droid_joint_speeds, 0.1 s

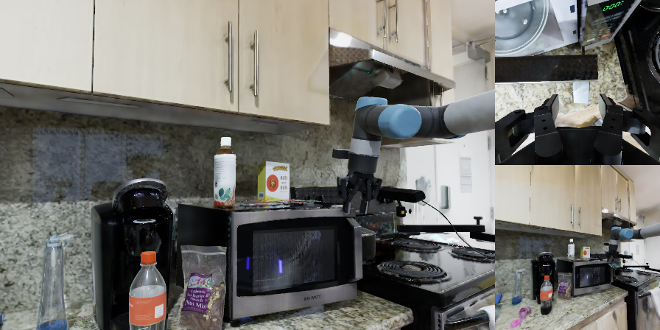R joints -234 -86 86 -104 -87 -12, 457 -379 290, 18 -16 -97, -66 -75 0, 48. Camera 320 519 365, 47 -88 5, -88 -47 0

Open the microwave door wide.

[0.36, 0.57, -0.95, 0.64, -0.13, 0.34, 0.43]
